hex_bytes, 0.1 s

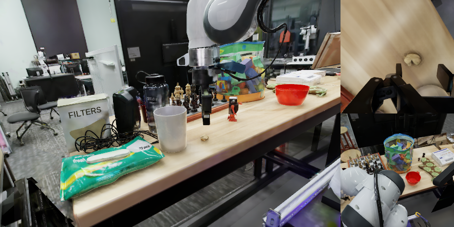R 95 204 532, 0 100 0, -11 0 -99, 55. Camera 277, -3 31 95, 100 9 0

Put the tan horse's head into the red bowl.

800800800800800800605
